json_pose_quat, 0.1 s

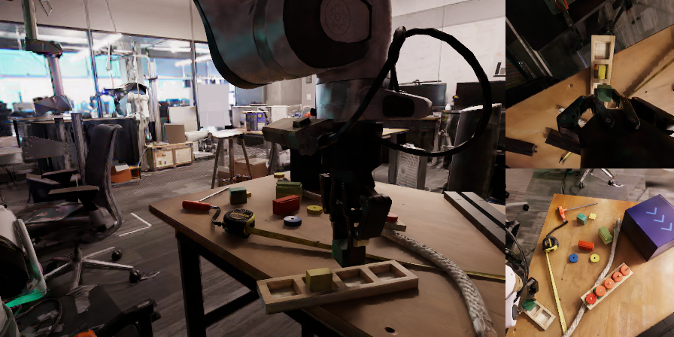R 417 -89 58, 0 0 -100, 47 88 0, 31. Camera 64 -311 258, 63 75 -22, 76 -65 -3
{"arm": {"position": [0.417, -0.089, 0.058], "rotation": [0.001, -0.240, -0.971, 0.000], "gripper": 0.031}}

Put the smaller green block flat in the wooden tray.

{"arm": {"position": [0.419, -0.096, 0.047], "rotation": [-0.001, -0.244, -0.970, 0.001], "gripper": 0.000}}
